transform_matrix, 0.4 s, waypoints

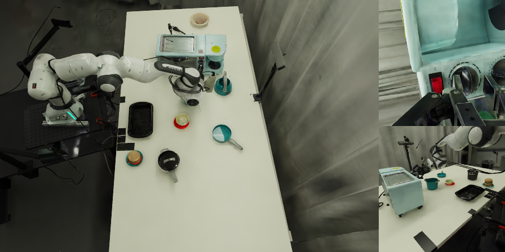R 846 44 147, 44 87 -22, -20 -14 -97, 30. Camera 474 -960 1403, 12 43 -89, 96 -29 -1
matrix: 0.878 -0.199 0.436 0.846 -0.466 -0.143 0.873 0.044 -0.111 -0.969 -0.218 0.147; gripper: 0.030

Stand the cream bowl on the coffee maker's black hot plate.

matrix: 0.901 -0.034 0.432 0.826 -0.429 -0.210 0.878 0.012 0.061 -0.977 -0.204 0.200
